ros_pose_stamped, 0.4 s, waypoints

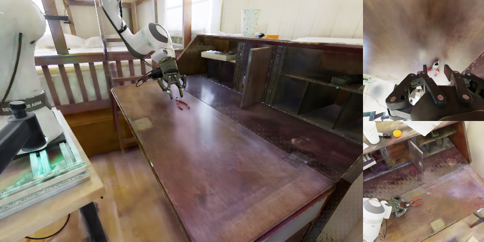R 515 -78 18, -23 -64 -73, 93 -37 3, 44. Camera 35 -673 296, 57 67 -47, 76 -65 0
pose: {position: {x: 0.5148, y: -0.0779, z: 0.0177}, orientation: {x: 0.774, y: 0.518, z: -0.293, w: 0.216}}
gripper: {position: 0.0443}

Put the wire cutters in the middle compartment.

pose: {position: {x: 0.5158, y: -0.0778, z: 0.0169}, orientation: {x: 0.773, y: 0.518, z: -0.291, w: 0.223}}
gripper: {position: 0.0453}
